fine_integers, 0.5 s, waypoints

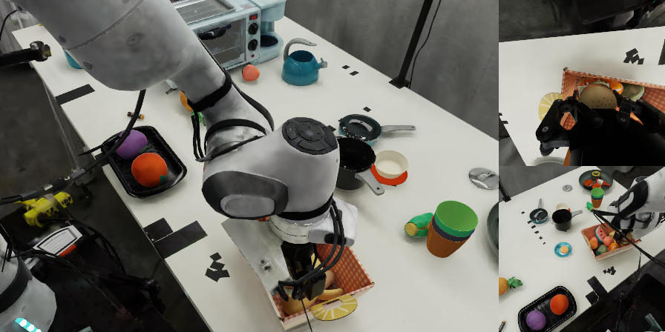R 378 -317 89, -1 0 -100, 24 97 0, 80. Camera 56 -538 770, 50 49 -71, 70 -71 0
37773,-31724,8904,-3753,-31067,-34,8002

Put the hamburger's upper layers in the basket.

38697,-32724,6918,-3517,-31290,32,3937
